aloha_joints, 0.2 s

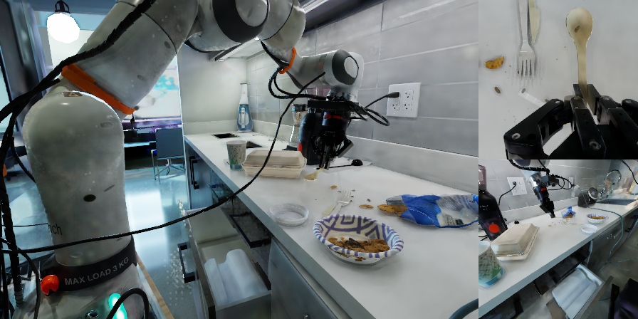R joints 1 40 1 -73 -3 89 -12, 620 7 83, -41 -7 -91, -24 97 4, 10. Camera -13 -449 290, 55 80 -24, 82 -58 -4
[0.022, 0.697, 0.014, -1.277, -0.061, 1.553, -0.211, 0.12]

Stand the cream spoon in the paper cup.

[-0.010, 0.424, 0.072, -1.560, 0.012, 1.721, -0.354, 0.00]
